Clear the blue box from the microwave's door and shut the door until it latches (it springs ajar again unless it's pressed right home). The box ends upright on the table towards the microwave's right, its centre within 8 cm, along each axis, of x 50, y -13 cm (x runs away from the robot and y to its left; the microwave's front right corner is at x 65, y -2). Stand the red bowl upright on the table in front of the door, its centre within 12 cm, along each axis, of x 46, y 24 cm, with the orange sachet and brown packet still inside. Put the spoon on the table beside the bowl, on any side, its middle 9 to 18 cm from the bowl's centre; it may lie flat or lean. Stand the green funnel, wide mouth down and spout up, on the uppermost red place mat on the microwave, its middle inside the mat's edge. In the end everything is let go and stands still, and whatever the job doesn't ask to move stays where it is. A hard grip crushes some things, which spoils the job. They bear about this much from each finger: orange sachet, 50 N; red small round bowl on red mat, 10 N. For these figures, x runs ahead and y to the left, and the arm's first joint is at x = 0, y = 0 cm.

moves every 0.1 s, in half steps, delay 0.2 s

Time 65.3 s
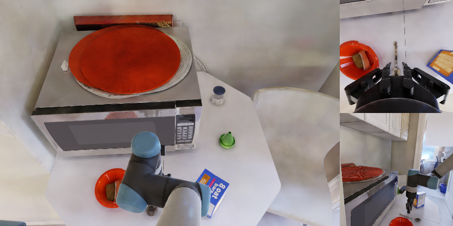C551 R483712340499600499600501493033

R673378575489622516500
R687362566487630517500
R686356552486628515500
R668366535488614515500
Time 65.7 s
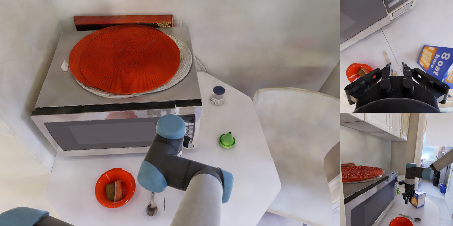C551 R500701348492600496587505452033

R632390521489590510500
R589422513494560506500
R553450508497536503500
R528470503499518503500
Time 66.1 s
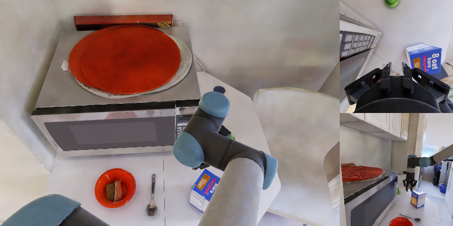C551 R519687352485599496557505418033

R514480504500508500500
R507486502
R505488503
R503490503
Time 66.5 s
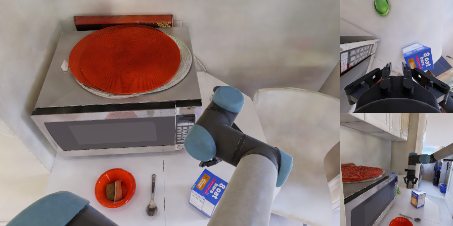C551 R522684353483599496551505414033

R503494501
hold
hold
hold
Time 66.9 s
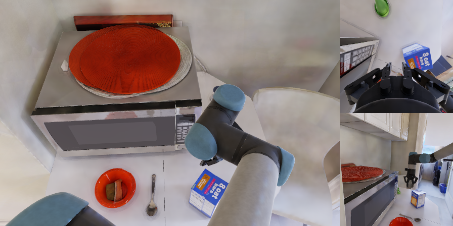C551 R522683353484599496551505414033

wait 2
R505502509500502500500
R523506530499508503500
R551512565499516503500
R583522603496528506500
R613536635494536506500
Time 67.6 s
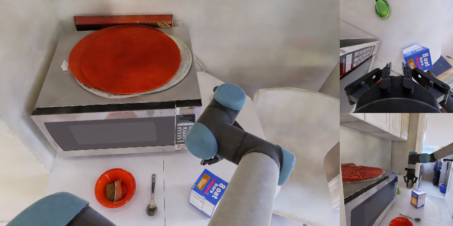C551 R524683355484599497549505413033

R636552659492544507500
R652570671492550507500
R658586671491552509500
R655598661491552509500
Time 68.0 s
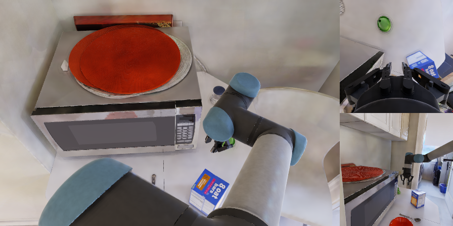C551 R538687372481598497535504407033

R642602640491548509500
R620598614492540507500
R589580582494530506500
R557558551495520504500
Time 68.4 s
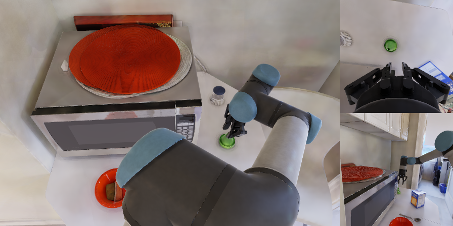C551 R556697391478597498515502401033

R533538529497512503500
R515524514497506503500
R506516506
R501512502
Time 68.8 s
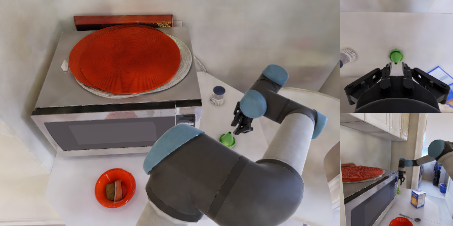C551 R563703397477597499507500400033

R500510500
R498510501
R498506501
R498504501
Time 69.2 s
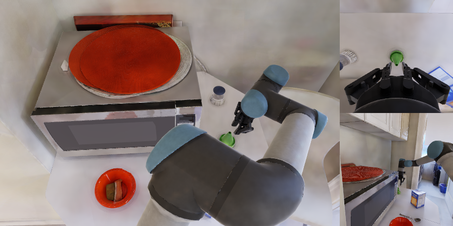C551 R564704397476597498507500400033

hold
hold
hold
hold
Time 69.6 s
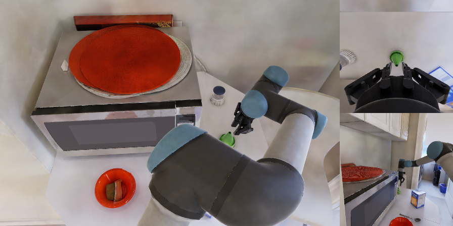C551 R563705397475597498507499400033

R497510499502500499540
R496522499502500499540
R493534498502500499540
R493534498500500500540
R491540497500500500536
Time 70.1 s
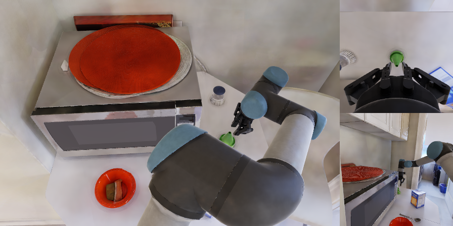C551 R563706397476597499506500400057

R489544497500500500521
R487548498500500500512
R487548498500500500510
R489540497
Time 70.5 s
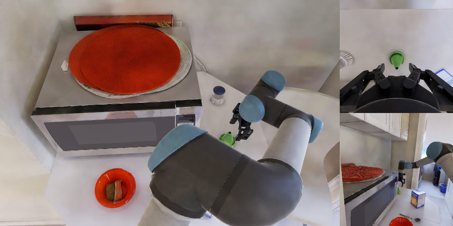C551 R563710397476597499506500400085

R489538497
R489536497
R489536497
R487536498
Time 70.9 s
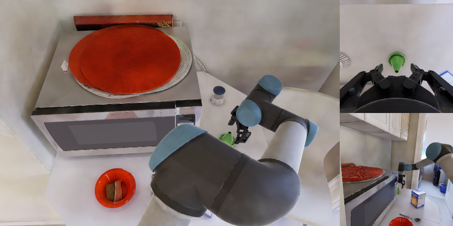C551 R562715397476597499506501400085

R489534497
R489532497
R489528497
R491524497
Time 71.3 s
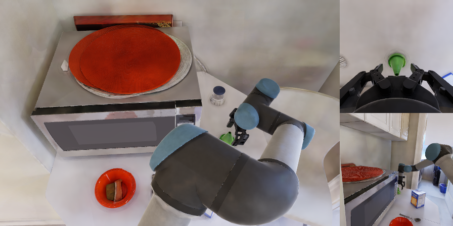C551 R561719397476597499506501400085

R491524497
R491522499
R491520499
R491520499
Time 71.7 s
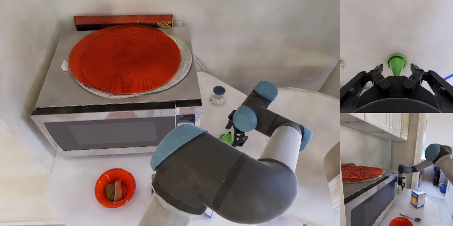C551 R560721397476597499506501400085

R493518498
R493518498
R493516498
R493514498
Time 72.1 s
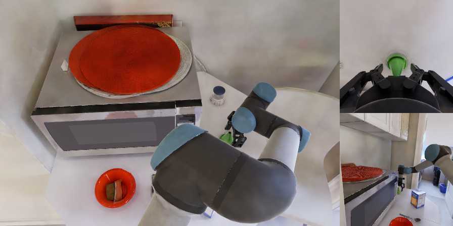C551 R560723397476597499506501400085

R493514498
R493514498
R493514498
R493512498
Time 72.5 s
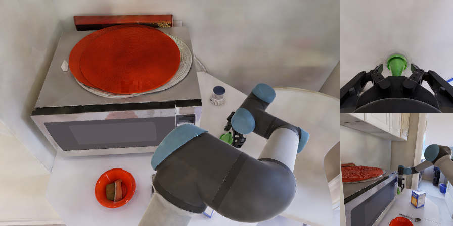C551 R559724397476597499506501400085

R493512498
R493512498
R493512498
R492514496
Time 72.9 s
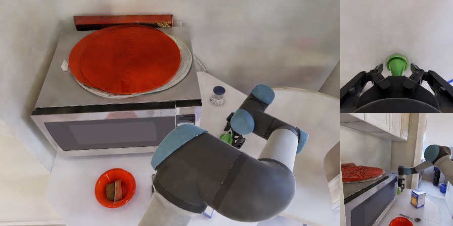C551 R559725397476597499506501400085

R494514496
R495512497
R495510497
R495506497
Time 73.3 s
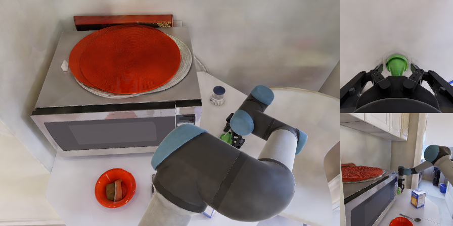C551 R559726397476597499506501400085

R495506497
R495504497
R496504499
R497504499
hold
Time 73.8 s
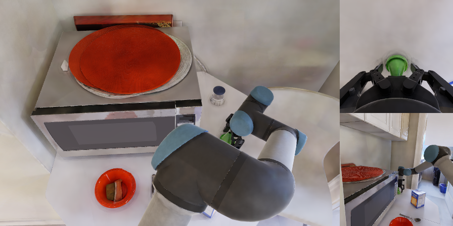C551 R559726397476597499506500400085

hold
hold
R500500500498500501460
R500500500498500501460
R500500500498500501460
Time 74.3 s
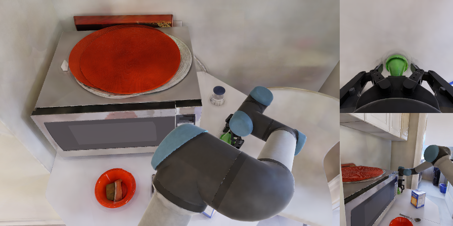C551 R558727397476597499506500400085

R500500500500500500460
R500500500500500500460
R499496498500500500460
R499496498500500500460
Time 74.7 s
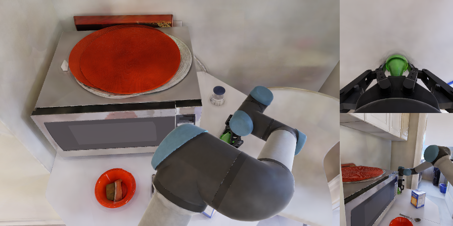C551 R558726397476597499506500400064

R499496498500500500460
R499496498
R499496498
R499496498
R499496498
R499496498
R499494498
R499494498
R499494498
R499482498
R499470498
R499460498
R502450499
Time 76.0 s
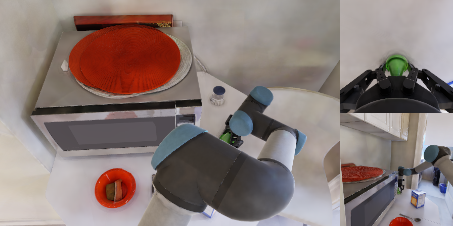C551 R558726396475597498506500400064

R503454501
R503462503
R506470504
R506476506
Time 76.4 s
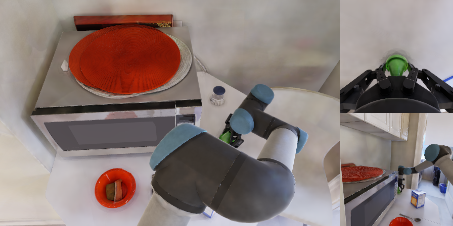C551 R558723396475597498506499400064

R506480506
R506486504
R503492503
hold
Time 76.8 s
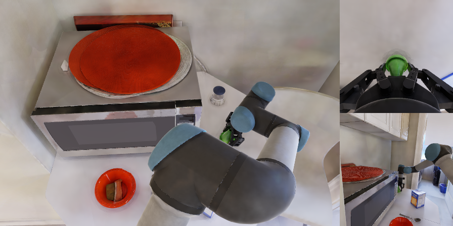C551 R558720396475597498506500400064

hold
R500504500
R499506498
R499506498
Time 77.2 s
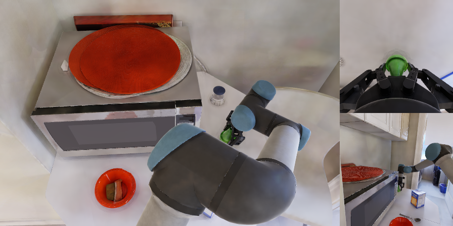C551 R558720397476597499506500400064

R499506498
R499506498
R499506498
R499506498
R499506498
R495488504498504501490
R485444520497512499490
R469376540499522498490
R448298558499536498490
R424224568501546497490
R432262556501540497490
R413228550502544499490
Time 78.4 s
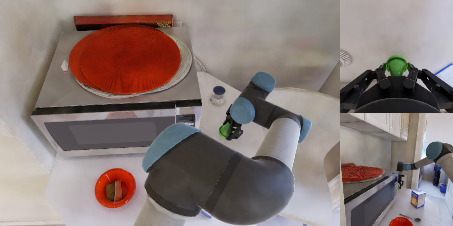C551 R553701402476597501493499400064

R433296533502532499490
R415266524502536499490
R404252515504538501490
R420298508504532501490
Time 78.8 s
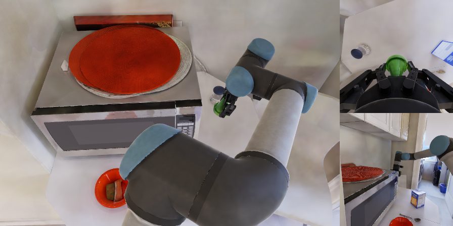C551 R546677407477597504479499402064

R418304500504530501490
R434342497503524501490
R450384496503518501490
R467422496502512499490
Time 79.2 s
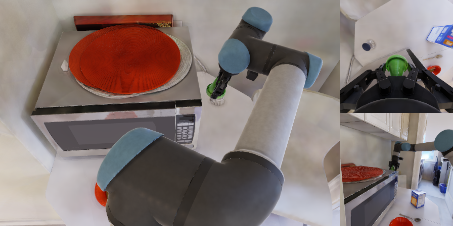C551 R535652407477597508465499406064

R480450498502506499490
R487468500
R492478501
R494482500
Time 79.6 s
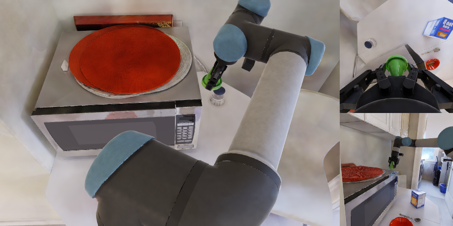C551 R533646407477597509462499408064

R496484501
R498488501
R498494501
hold
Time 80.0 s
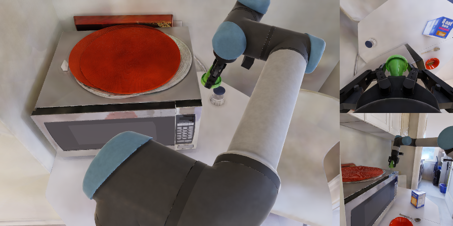C551 R532644407478597509462500408064

hold
hold
R502504499
R502504499
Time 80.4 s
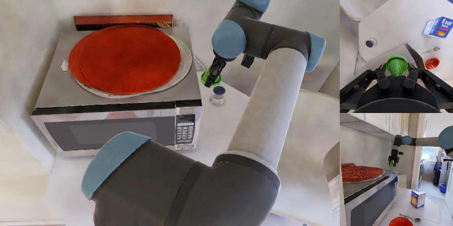C551 R532644407478597510462500408064

R502504499
R502504499
R502504499
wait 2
R492502503
R468500511500508500490
R431500521497516499490
R386496532497524499490
R344492538497534497490
R309488541499540496490
R283486539499546498490
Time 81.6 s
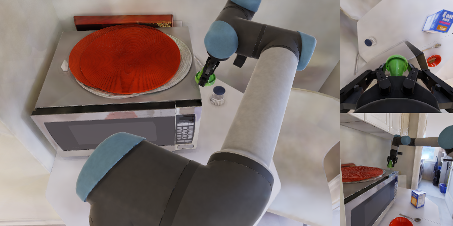C551 R521644411479597510454500411064

R271484534502548499490
R272484526503546501490
R288484516503544501490
R317484508503538501490
